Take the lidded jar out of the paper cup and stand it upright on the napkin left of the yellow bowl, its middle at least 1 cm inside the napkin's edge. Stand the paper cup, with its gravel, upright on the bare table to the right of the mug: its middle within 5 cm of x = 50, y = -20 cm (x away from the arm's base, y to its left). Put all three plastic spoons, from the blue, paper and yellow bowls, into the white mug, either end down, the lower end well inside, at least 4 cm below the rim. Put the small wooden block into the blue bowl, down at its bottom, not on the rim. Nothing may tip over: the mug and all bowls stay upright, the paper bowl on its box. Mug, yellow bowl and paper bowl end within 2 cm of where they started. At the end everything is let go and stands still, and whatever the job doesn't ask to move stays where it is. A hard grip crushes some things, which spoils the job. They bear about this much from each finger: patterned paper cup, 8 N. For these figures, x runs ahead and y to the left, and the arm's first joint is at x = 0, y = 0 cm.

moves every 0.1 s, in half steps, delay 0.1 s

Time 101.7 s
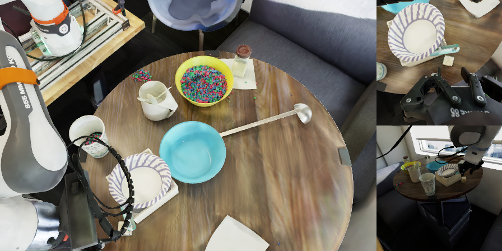C563 R458681272542590513528501404054e399598378

hold
hold
hold
hold
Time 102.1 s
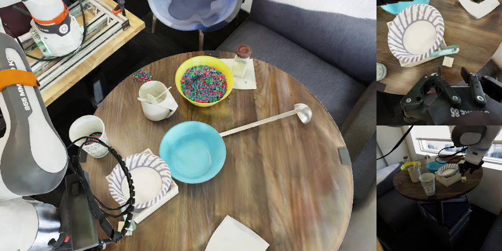C563 R458680272543590513529501404054e399599378

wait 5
R503508503
R507516505
R517538506
R529560508498500499500
R536576507
R541584504
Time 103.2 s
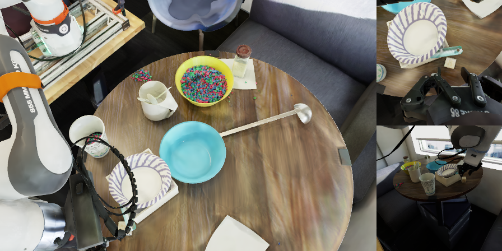C563 R460685274542589515530502404054e400600377

R534570500
R527554497
R518530492
R512516490
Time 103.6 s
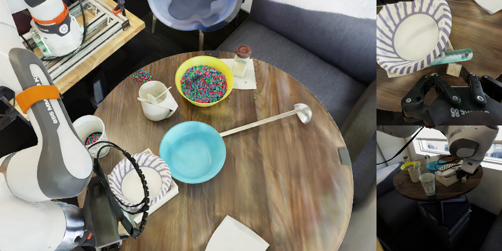C563 R464694275542589515530502405054e402602377

R508508490
R508506490
R508508490496504499460
R508508490496502499460
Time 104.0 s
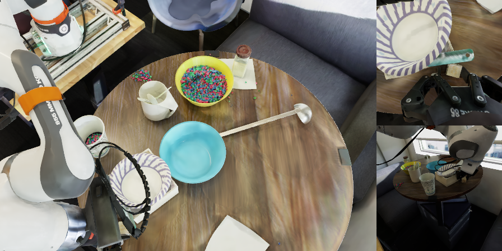C563 R464695275542589515529502404051e402603376

R506508494496502499460
R506508496498502499460
R503506499500500500469
R500506500500500500470
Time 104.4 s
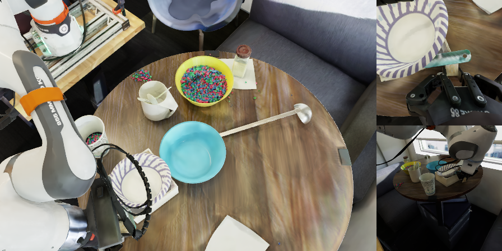C563 R465695274543589513529500404031e402603376

R494494500500500500469
R488480498
R473450492
R457418489
R442382490
R433358497503498503490
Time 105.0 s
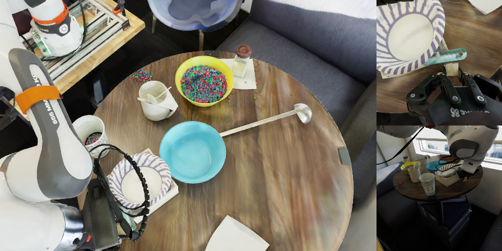C563 R463691272544589511528499404031e402602377

R436354513502498507490
R444362524503498510490
R478380549502498513490
R504396572502500518490
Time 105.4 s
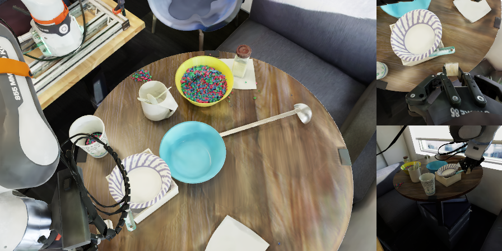C563 R457670271543590510529496404031e399593381

R544414601503502522490
R576424625504502525490
R598448640501502526490
R606470641497504525490
